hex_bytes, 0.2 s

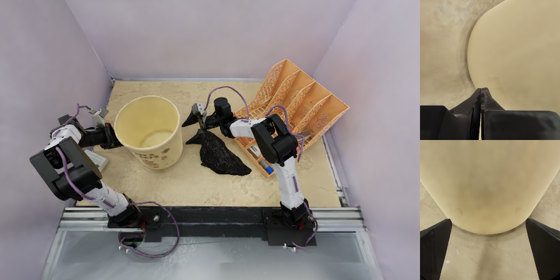R -103 759 452, -96 9 -25, -25 1 97, 88. L -362 761 410, 59 60 53, 77 -61 -17, 0. Camera 857, 0 88 48, 100 -1 0

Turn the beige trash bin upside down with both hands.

8047DD86981C7FA7D40007C68618457E47F37DDFFF
